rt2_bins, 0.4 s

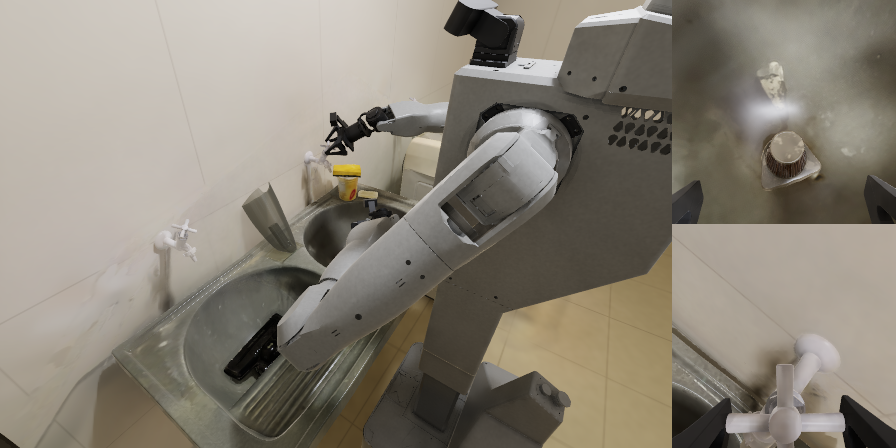R 639 -204 283, 79 31 -53, 54 -76 36, 59. L 390 -99 56, 49 -50 -71, -71 -71 0, 89. Camera -57 712 753, 48 -66 -58, -81 -58 0

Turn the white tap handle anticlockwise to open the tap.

0 128 128 128 101 133 176 116 128 128 128 128 128 128 2
